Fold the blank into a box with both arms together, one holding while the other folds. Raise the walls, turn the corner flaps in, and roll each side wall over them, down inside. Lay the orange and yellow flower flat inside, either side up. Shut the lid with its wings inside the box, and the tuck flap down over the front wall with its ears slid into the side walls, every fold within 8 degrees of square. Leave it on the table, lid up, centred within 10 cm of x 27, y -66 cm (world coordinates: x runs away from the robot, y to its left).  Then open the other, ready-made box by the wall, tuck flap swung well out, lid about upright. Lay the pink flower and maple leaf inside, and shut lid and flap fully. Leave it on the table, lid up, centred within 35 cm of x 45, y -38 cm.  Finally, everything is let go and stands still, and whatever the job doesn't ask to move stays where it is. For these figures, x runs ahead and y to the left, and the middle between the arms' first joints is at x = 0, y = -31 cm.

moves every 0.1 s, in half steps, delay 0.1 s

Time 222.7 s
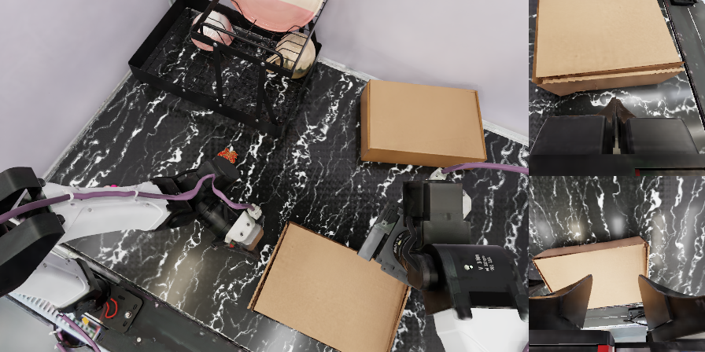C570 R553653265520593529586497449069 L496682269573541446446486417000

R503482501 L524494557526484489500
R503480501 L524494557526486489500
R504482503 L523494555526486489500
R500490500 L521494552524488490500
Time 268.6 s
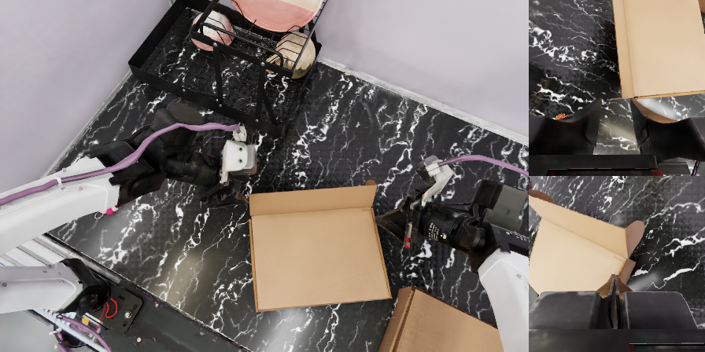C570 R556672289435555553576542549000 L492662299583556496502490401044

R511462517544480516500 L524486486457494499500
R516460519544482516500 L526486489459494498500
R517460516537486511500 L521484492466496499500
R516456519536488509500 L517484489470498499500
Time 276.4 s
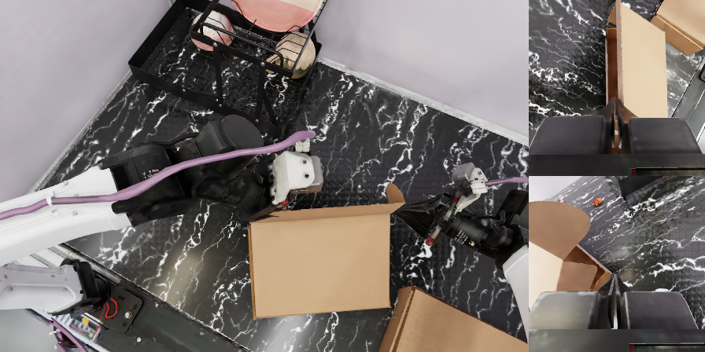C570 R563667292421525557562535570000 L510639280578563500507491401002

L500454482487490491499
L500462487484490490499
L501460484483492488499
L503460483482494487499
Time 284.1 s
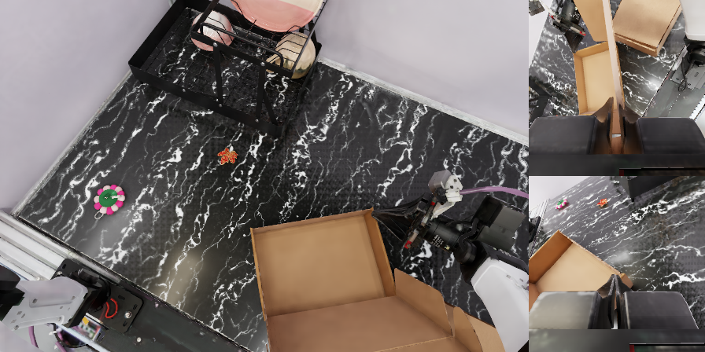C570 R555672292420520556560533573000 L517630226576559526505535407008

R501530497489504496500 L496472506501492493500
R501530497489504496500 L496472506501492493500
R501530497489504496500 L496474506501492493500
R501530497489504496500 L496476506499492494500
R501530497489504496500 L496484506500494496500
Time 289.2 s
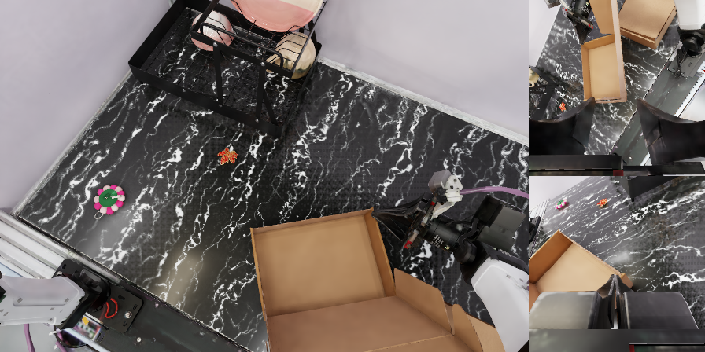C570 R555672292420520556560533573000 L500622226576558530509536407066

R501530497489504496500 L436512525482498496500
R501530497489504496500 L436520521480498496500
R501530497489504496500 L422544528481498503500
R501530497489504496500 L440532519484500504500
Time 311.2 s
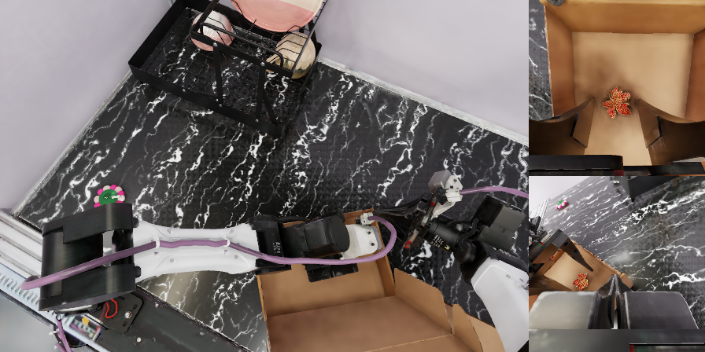C570 R555672292420520556560533573000 L534686274566574513519500402074

R501530497489504496500 L470364529
R501530497489504496500 L459392547
R501530497489504496500 L447434560498500510500
R501530497489504496500 L423480538496502522500
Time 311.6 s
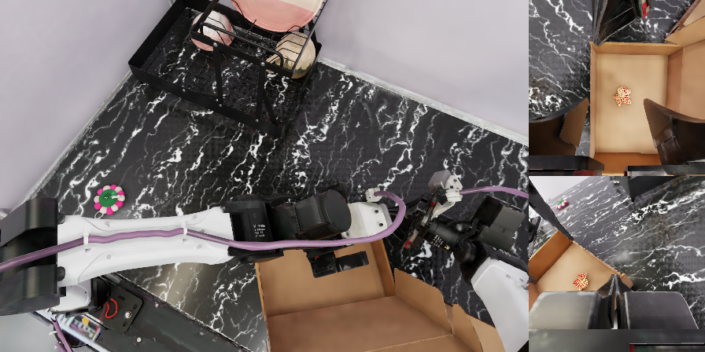C570 R555672292420520556560533573000 L533663279571568515521500402085

R501530497489504496500 L404502510495502525500
R501530497489504496500 L390508486494504528500
R501530497489504496500 L412512481495504521500
R501530497489504496500 L408522481494502523500
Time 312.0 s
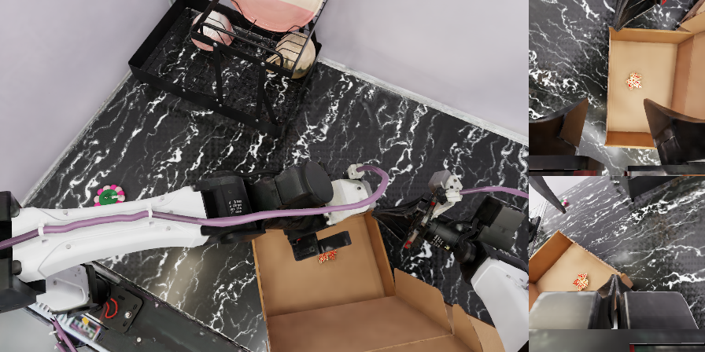C570 R555672292420520556560533573000 L523657283567572516523500403085

R501530497489504496500 L402536482493500526500
R501530497489504496500 L382544483492498533500
R501530497489504496500 L404536487494500528500
R501530497489504496500 L406528491495500525500
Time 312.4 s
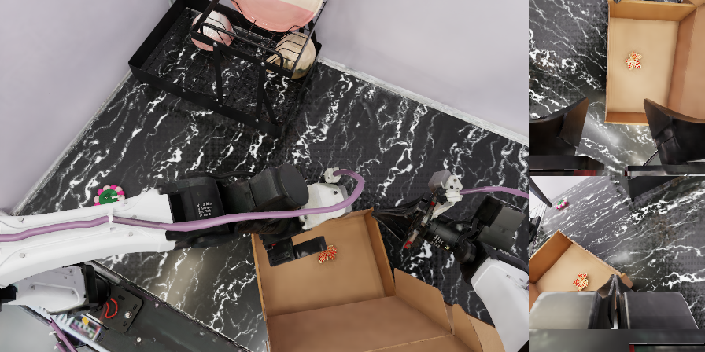C570 R555672292420520556560533573000 L512656281562577515523500403085

R501530497489504496500 L400532492493498526500
R501530497489504496500 L381540490493498530500
R501530497489504496500 L403538488493498526500
R501530497489504496500 L404534487493500526500
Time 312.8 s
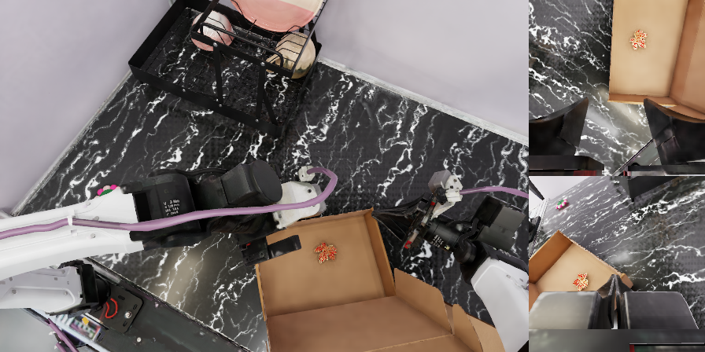C570 R555672292420520556560533573000 L500654281557581515525500403085

R501530497489504496500 L401540489492500529500
R501530497489504496500 L384546491489500532500
R501530497489504496500 L402542491492500529500
R501530497489504496500 L403538488491500527500
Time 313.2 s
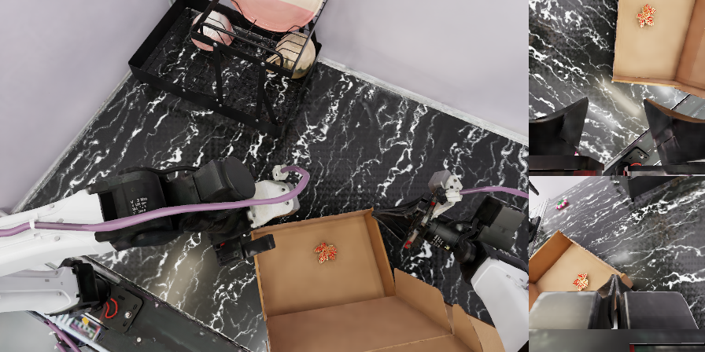C570 R555672292420520556560533573000 L487654281551584515528501404085

R501530497489504496500 L401538485490502530500
R501530497489504496500 L384544487489500532500
R501530497489504496500 L403542486490500530500
R501530497489504496500 L403546495490498525500
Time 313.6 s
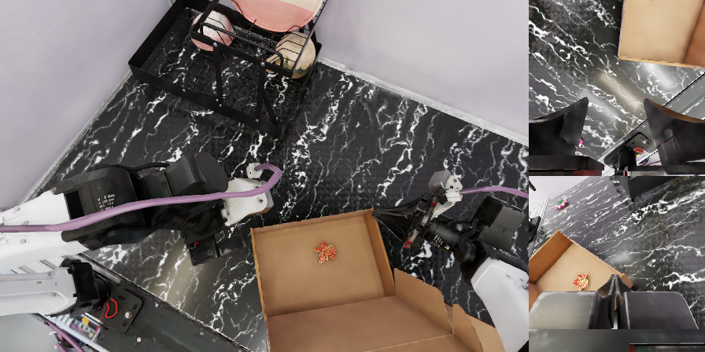C570 R555672292420520556560533573000 L476654281546587516530501405085

R501530497489504496500 L403552504488494521500
R501530497489504496500 L391562514488490521500
R501530497489504496500 L388560518489488519500
R501530497489504496500 L394558517490490516500
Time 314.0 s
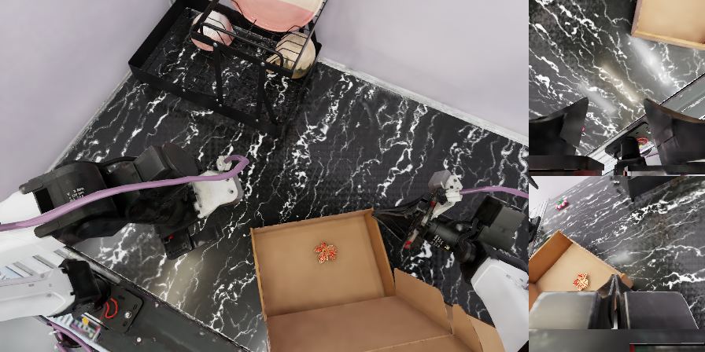C570 R555672292420520556560533573000 L465657284542589518536502407085

R501530497489504496500 L398558515489490514500
R501530497489504496500 L426552504488498513500
R501530497489504496500 L427552501487498513500
R501530497489504496500 L425552502486498512500
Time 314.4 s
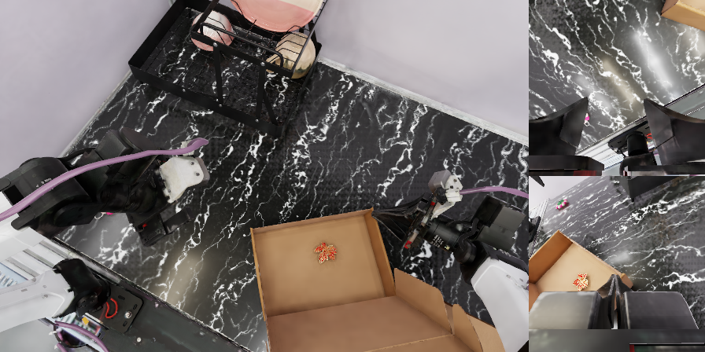C570 R555672292420520556560533573000 L452660290538590522545503411085

R501530497489504496500 L410558507486494512500
R501530497489504496500 L428552500485496510500
R501530497489504496500 L433550495487500509500
R501530497489504496500 L432552498484500508500
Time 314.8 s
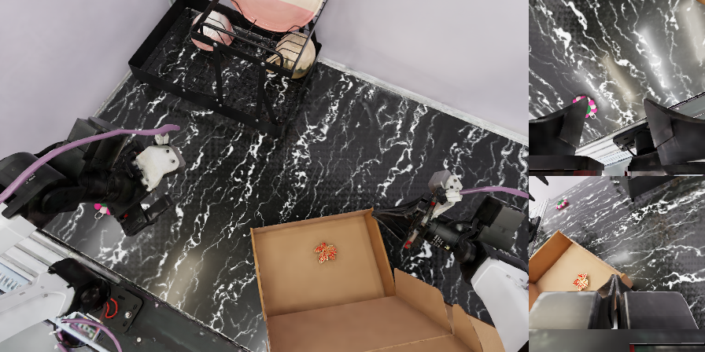C570 R555672292420520556560533573000 L442663295535590525552504415085

R501530497489504496500 L417558504483496506500
R501530497489504496500 L436552496483498506500
R501530497489504496500 L441552494484500504500
R501530497489504496500 L442554495483502502500
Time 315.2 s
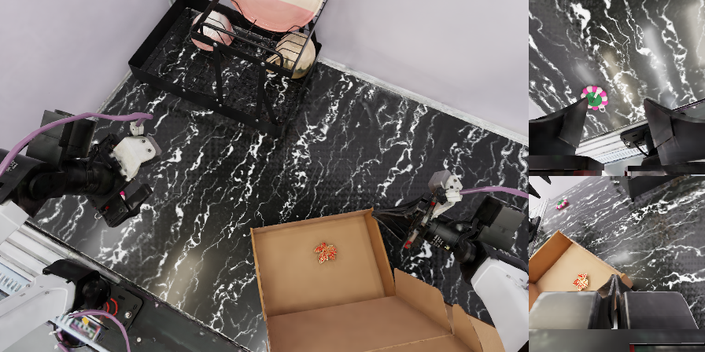C570 R555672292420520556560533573000 L430666299531591528558505419085

R501530497489504496500 L431558501483496502500
R501530497489504496500 L444554499483498502500
R501530497489504496500 L460550496484502499500
R501530497489504496500 L470546493486504498500
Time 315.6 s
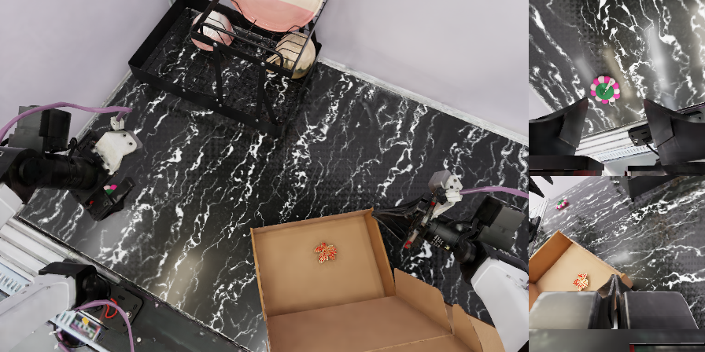C570 R555672292420520556560533573000 L420669302528592528564505423085

R501530497489504496500 L470544493485502496500
R501530497489504496500 L473542491485502496500
R501530497489504496500 L483540488487502496500
R501530497489504496500 L489538487487504496500
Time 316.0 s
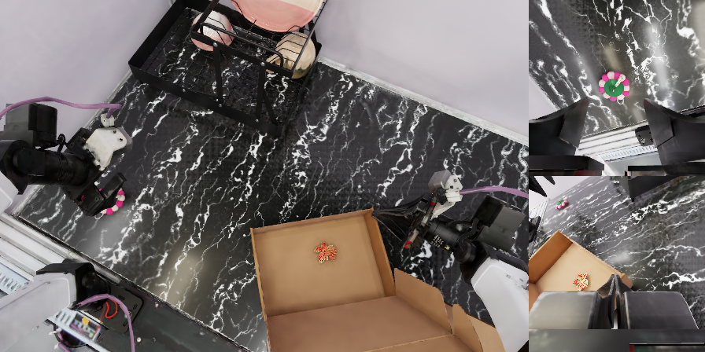C570 R555672292420520556560533573000 L414671305526592528566505425085

R501530497489504496500 L491534487488504495500
R501530497489504496500 L492536484486502494500
R501530497489504496500 L492536484486502494500
R501530497489504496500 L493534486486502494500
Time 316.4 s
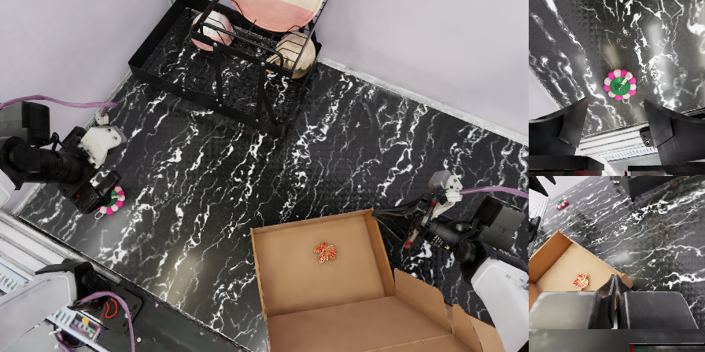C570 R555672292420520556560533573000 L411672306525592529566505425085

R501530497489504496500 L498532483486502494500
R501530497489504496500 L504530482487502493500
R501530497489504496500 L508526480487504493500
R501530497489504496500 L510526479487504493500
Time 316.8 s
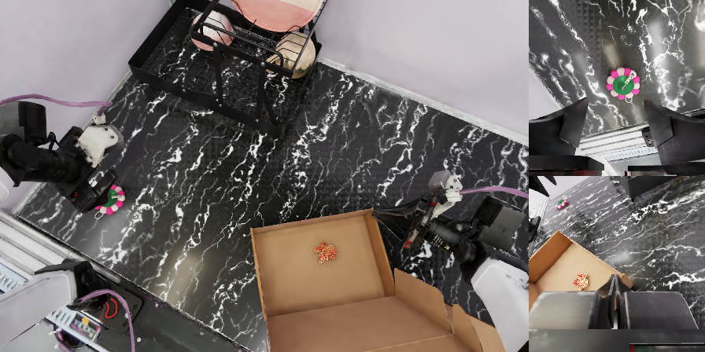C570 R555672292420520556560533573000 L410673307525592529567505426085

R501530497489504496500 L509526478487504493500
R501530497489504496500 L509526478487504493500
R501530497489504496500 L507526479488502495500
R501530497489504496500 L506520481489502496500
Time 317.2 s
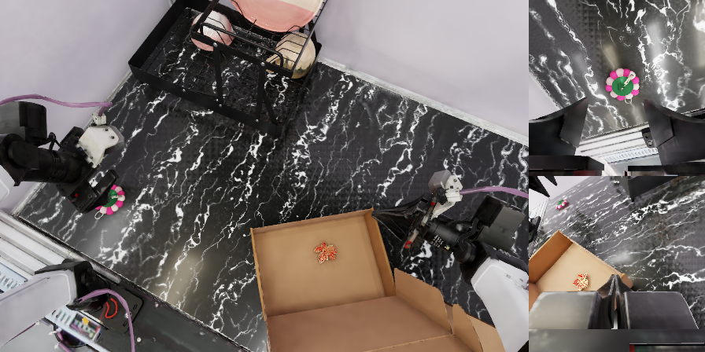C570 R555672292420520556560533573000 L410674306527592527566503425085

R501530497489504496500 L504512487492500497500
R501530497489504496500 L504504494
R501530497489504496500 L502502495
R501530497489504496500 L502500495
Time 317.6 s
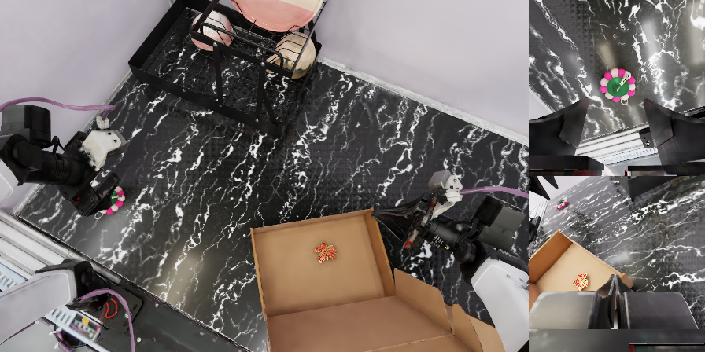C570 R555672292420520556560533573000 L411676305528593524566500425085

R501530497489504496500 L500500496
R501530497489504496500 L500500496
R501530497489504496500
R501530497489504496500
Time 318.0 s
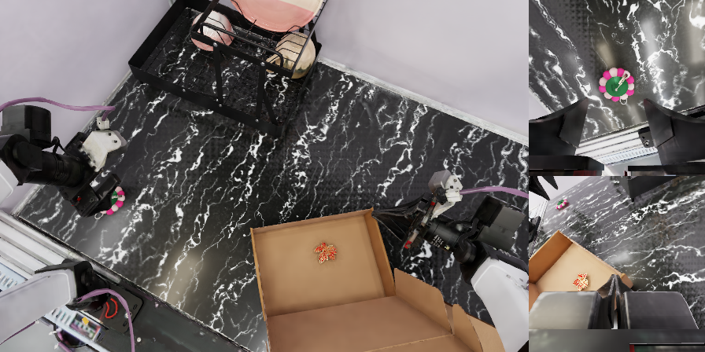C570 R555672292420520556560533573000 L411676304528593523566499425085

R501530497489504496500
R501530497489504496500
R501530497489504496500 L503520501
R501530497489504496500 L505536502
R501530497489504496500 L507546505
R501530497489504496500 L504536512
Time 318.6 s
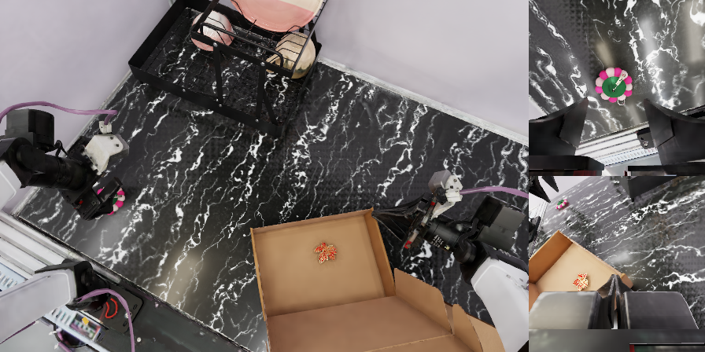C570 R555672292420520556560533573000 L411680302529593521566497425085

R501530497489504496500 L502526521508500503500
R501530497489504496500 L500520522510500502500
R501530497489504496500 L500522518508500503500
R501530497489504496500 L500516513505498502500
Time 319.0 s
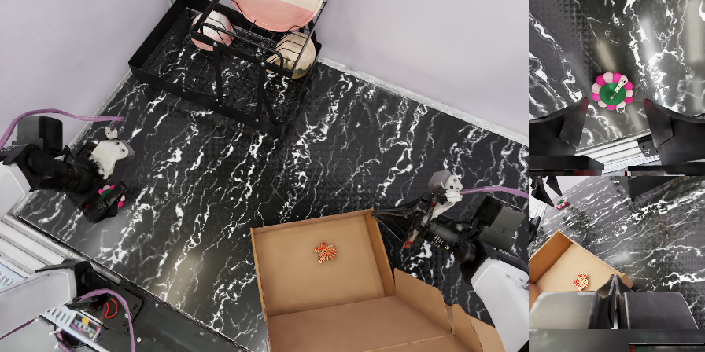C570 R555672292420520556560533573000 L411684303529593521566497425085

R501530497489504496500 L500514513505498502500
R501530497489504496500 L498514514505498502500
R501530497489504496500 L500518513
R501530497489504496500 L499520512
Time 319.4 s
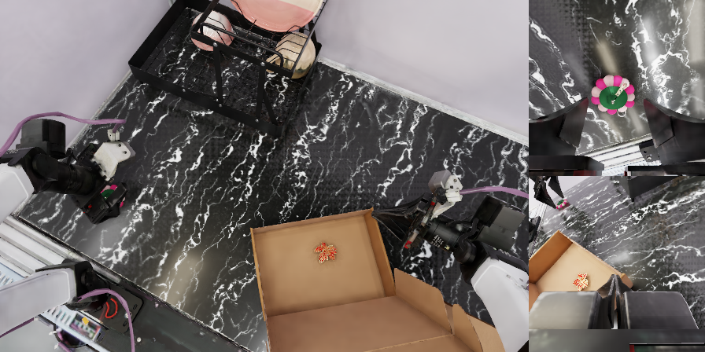C570 R555672292420520556560533573000 L411687303529593521566497425085

R501530497489504496500 L499512512
R501530497489504496500 L500506513
R501530497489504496500 L500502513505500502500
R501530497489504496500 L499500512
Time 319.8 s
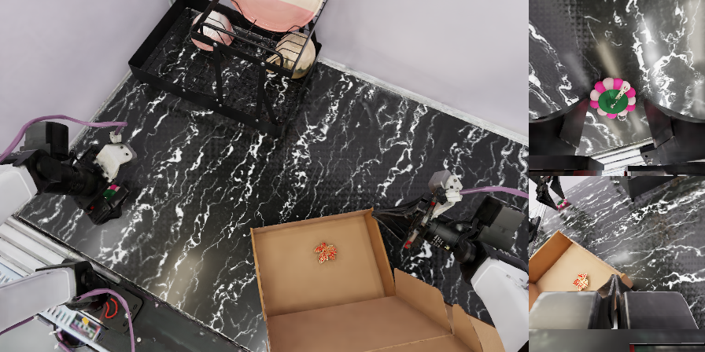C570 R555672292420520556560533573000 L411689303529593522566497425085

R501530497489504496500 L500502509
R501530497489504496500 L500502509
R501530497489504496500 L499502507
R501530497489504496500 L500500504
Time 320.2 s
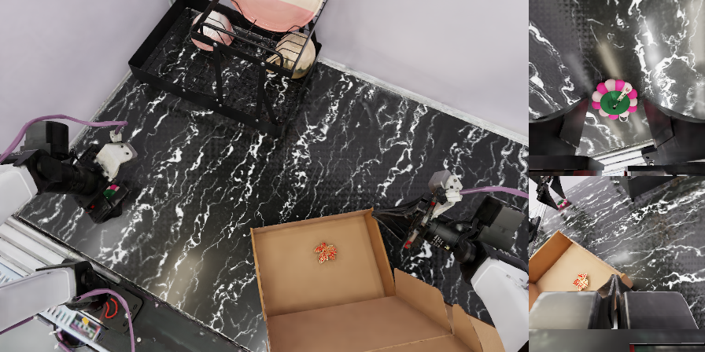C570 R555672292420520556560533573000 L411689304529593523566498425085

R501530497489504496500
R501530497489504496500
R501530497489504496500
R501530497489504496500 L497500499501498502460
